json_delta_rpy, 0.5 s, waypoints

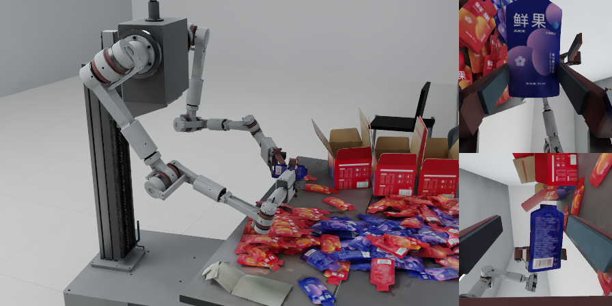R 613 -102 181, 17 98 1, 2 1 -100, 78. L 548 -64 159, 47 -87 -16, 5 -15 99, 60. Base. Camera 782 -1809 868, -23 91 -34, 97 24 0

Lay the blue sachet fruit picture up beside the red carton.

{"right": {"position": {"x": -16.0, "y": -89.5, "z": 0.2}, "rotation": {"roll": -0.1, "pitch": -0.2, "yaw": 0.0}}, "left": {"position": {"x": -6.3, "y": 129.4, "z": -46.2}, "rotation": {"roll": 34.0, "pitch": 3.5, "yaw": -7.8}, "grip": 0.55}, "base": {"forward": 0.0, "left": -0.1, "turn_left": 0.0}}
